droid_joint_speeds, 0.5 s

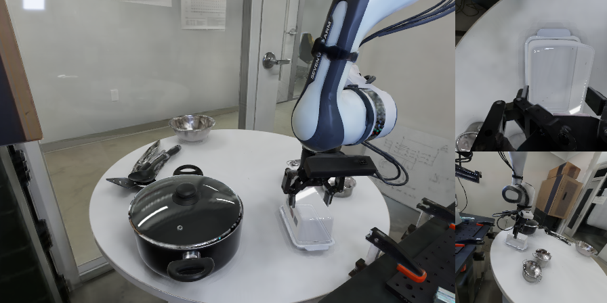R joints 17 25 -4 -153 27 178 17, 386 51 79, 0 0 -100, 48 87 1, 78. Camera 33 541 504, 74 -51 -44, -56 -83 2

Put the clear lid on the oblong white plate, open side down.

[-0.06, 0.08, 0.06, 0.04, 0.02, 0.05, -0.02, 0.53]
